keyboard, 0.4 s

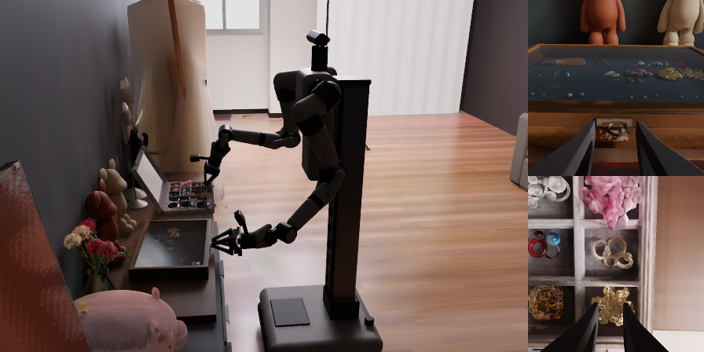R -259 826 2183, -37 93 -5, -11 1 99, 20. L -167 818 1579, -100 4 -7, -7 -1 100, 33. Base. Camera 853, 0 34 94, 100 0 0

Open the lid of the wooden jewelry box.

R> z13 L> a3 r2 s1 x5
